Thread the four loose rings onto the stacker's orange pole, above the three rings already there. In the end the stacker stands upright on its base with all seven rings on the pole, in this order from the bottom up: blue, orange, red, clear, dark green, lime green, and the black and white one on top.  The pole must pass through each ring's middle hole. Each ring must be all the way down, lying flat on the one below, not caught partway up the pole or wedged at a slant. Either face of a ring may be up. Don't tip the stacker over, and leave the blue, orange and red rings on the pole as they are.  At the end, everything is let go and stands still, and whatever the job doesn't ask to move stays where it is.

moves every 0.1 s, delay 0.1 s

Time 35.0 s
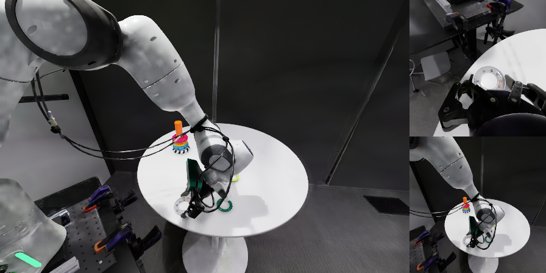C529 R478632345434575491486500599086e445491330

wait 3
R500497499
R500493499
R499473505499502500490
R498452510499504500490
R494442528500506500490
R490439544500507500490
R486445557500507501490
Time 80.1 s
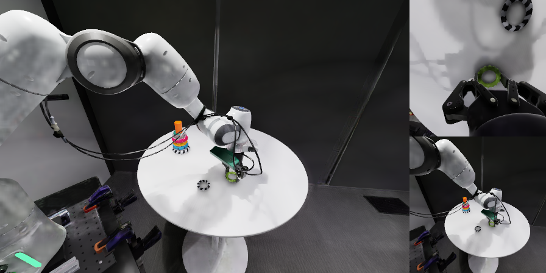C529 R535633387500600501438499579066e448503339

R500499498499500500460
R500499498499500500460
R500499498
R500499498
R500499498
hold
R499496499
R499492499
R495472502
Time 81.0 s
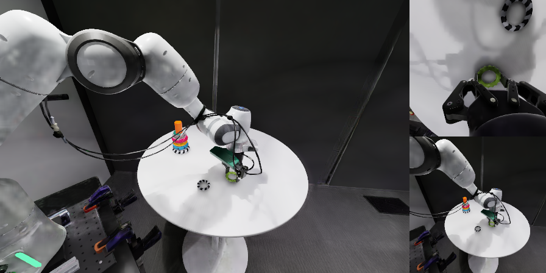C529 R535633387500600500438500579066e447502339

R492452505
R477442515
R462439523
R449445530
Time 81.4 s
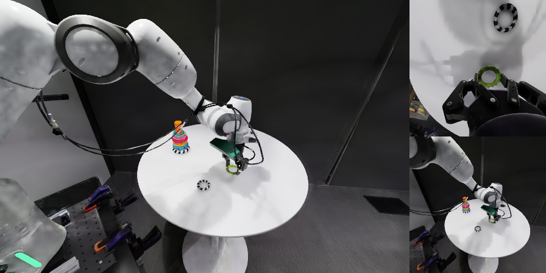C529 R534622390500600500439500579066e444497339

R441452533
R439456533
R440458531
R442457530
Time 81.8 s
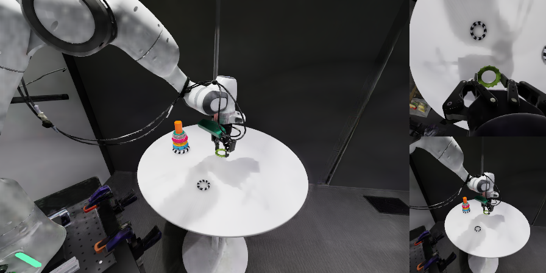C529 R518605404500600500439501579066e433484341

R443457530
R444456530
R444457531
R445457531
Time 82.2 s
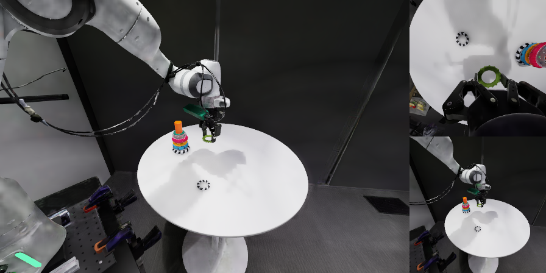C529 R502592416500600500439500579066e424476341

R446458532
R450466529
R455474526
R459481524
